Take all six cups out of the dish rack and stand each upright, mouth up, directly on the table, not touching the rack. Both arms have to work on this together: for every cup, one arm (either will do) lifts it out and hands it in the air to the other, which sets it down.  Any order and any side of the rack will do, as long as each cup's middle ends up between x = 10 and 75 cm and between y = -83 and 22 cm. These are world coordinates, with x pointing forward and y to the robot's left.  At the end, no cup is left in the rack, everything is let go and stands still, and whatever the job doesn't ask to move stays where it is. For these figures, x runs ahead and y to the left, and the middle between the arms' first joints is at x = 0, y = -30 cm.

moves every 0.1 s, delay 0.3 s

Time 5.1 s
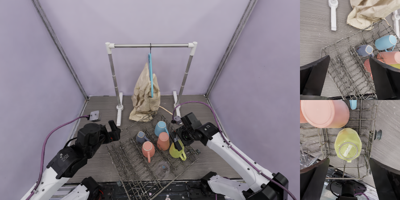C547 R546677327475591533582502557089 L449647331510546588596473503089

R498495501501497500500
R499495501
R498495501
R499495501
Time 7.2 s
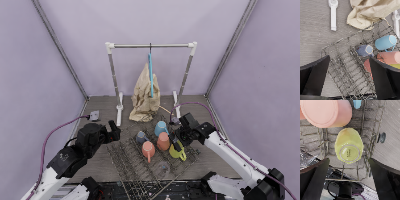C547 R545684326474592529579503561089 L449647331510546588596473503089

R494514507503501504500
R496509505502501503500
R498509502
R500509500500502501460
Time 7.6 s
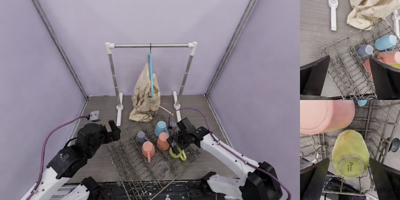C547 R543691327472592528578504562089 L449647331510546588596473503089

R501510499500502500460
R501510498499502500460
R501510498499502500460
R502503498499502500460 L501500500499501498460
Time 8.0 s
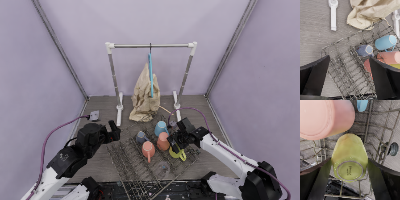C547 R542691328471591530578505562077 L449647331510546588596473503089

R502495498499502500460 L502500500498503496460
R503481498 L506499500496505492460
R503466499 L508498501495507489481
R504457500499502501490 L510497500495508488486
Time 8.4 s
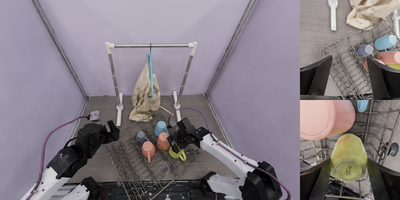C547 R542691328471591530578505562075 L449648331511546588596472502051

R500448497500503507490 L515494500494510486495
R499447491499505511490 L519491499494512485500
R499454485497505512490 L519488499496511486500
R492454479496506517490 L520485499496512483500
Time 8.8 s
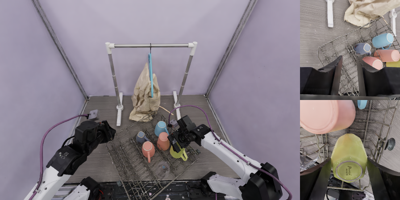C547 R543684328471592528579506562075 L449649332518550585593464502032

R486454476495508522490 L522482499496513481500
R477459477494509526490 L523480500495514479500
R471462479493510529490 L525478500496515478500
R466465487493511531490 L527477499496516477500
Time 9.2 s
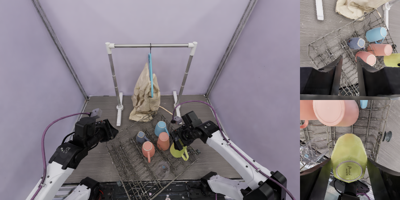C547 R542675323463590525580517558075 L452652333530555578588453499032

R464468493492511532490 L527476500496516477500
R463471501493511533490 L527473501497516477500
R461472506493510533490 L527472501498515477500
R460470511494510534490 L526471501498515476500
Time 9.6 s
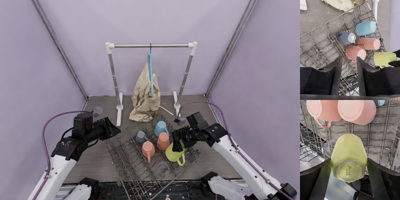C547 R537668318449583522579536549075 L456652333545556569579439497032

R459466515495510535490 L525471501498515476500
R460464519496510536490 L524473502498515477500
R460462521496510536490 L523474501498515477500
R461459524497509536490 L522475500498515477500
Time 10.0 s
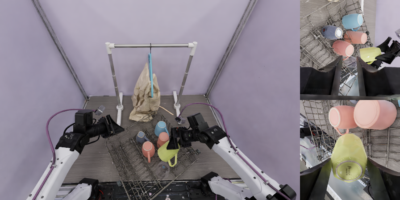C547 R527666318431570520572561532075 L463650334565550558563423496032

R461456525498509536490 L521476499497515477500
R460455526498508536490 L520480499496515477500
R461456525498507535490 L519483498495515478500
R469459519501504529490 L514485497497512483500
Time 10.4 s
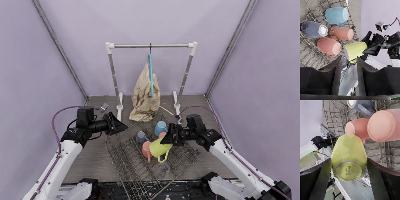C547 R518664323419553524558580517075 L468646336579538548546411495032

R473457517502503528490 L512484496498511484500
R477456515504503526490 L511484495499510486500
R478458513504503525490 L511486495498510486500
R482462510505502521490 L509489496498509489500
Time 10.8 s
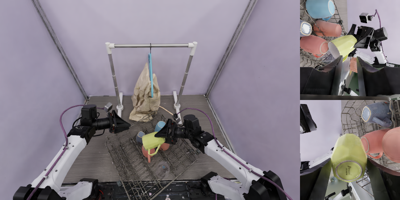C547 R510662329412538529541591504075 L473645337588527538531405498032

R485462509505502520490 L507489496499509489500
R488462510505503520490 L507490495499509489500
R489464510505504520490 L507491494499509489500
R489466509505505520490 L507491494498509489500
